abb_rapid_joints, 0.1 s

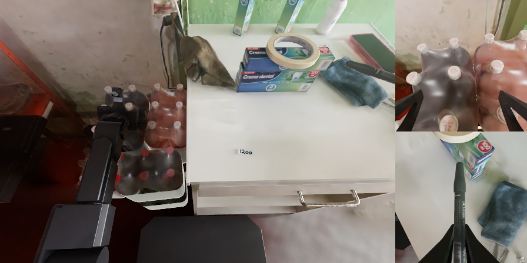R joints -108 89 110 -107 -91 39 53, 447 -350 125, 31 50 -81, 83 -55 -2, 14. L joints 6 -9 0 86 0 0 -34, 609 272 -172, 84 9 -53, 1 -99 -15, 99. Torso joints 80. Base. Camera 218 25 341, 51 -1 -86, -1 -100 1
T_ROB_R: MoveAbsJ [-108.2,89.4,109.5,-107.3,-90.5,38.7,53.2], vmax, fine, tool0;
T_ROB_R: g_MoveTo 13.6;
T_ROB_L: MoveAbsJ [5.9,-8.7,0.0,85.7,0.2,-0.4,-34.3], vmax, fine, tool0;
T_ROB_L: g_MoveTo 99.0;
Set_torso [80.0];
Set_base [0.0,0.0,0.0];

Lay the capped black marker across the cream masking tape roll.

T_ROB_R: MoveAbsJ [-110.3,81.5,107.8,-105.4,-98.2,40.3,59.4], vmax, fine, tool0;
T_ROB_R: g_MoveTo 5.8;
